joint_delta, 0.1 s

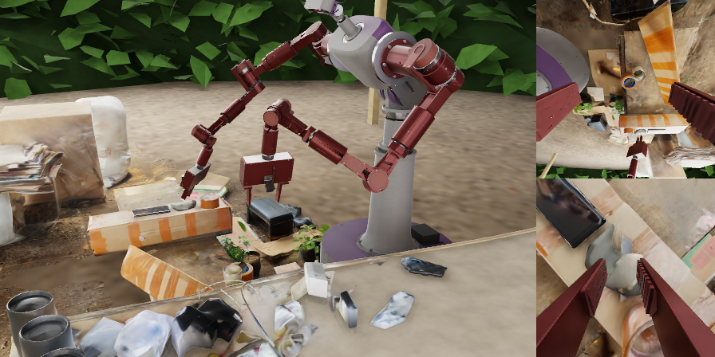R joints 4 55 13 -59 34 55 83, 605 -498 183, 35 -30 -89, -64 -77 1, 30. L joints 6 90 -58 -88 -34 110 -133, 479 196 413, 1 -25 -97, 100 1 1, 91. Camera 997 1680 1058, -32 -88 -34, -94 34 0

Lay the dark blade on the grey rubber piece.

R505508497464498535524498 L500500500500500500500501
